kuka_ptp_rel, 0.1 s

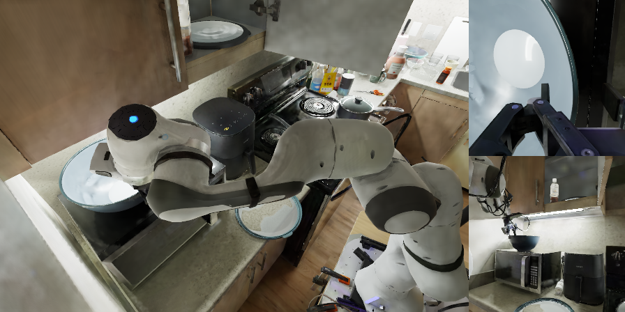R joints 28 26 7 -68 -21 111 -43, 680 364 398, 40 -6 -91, -91 11 -41, 57. Camera 235 532 930, 43 -57 -70, -80 -60 0

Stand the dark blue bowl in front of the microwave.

PTP_REL {A1 0.00, A2 -0.07, A3 0.00, A4 -0.03, A5 0.01, A6 -0.05, A7 -0.01}
GRIP(57.1)
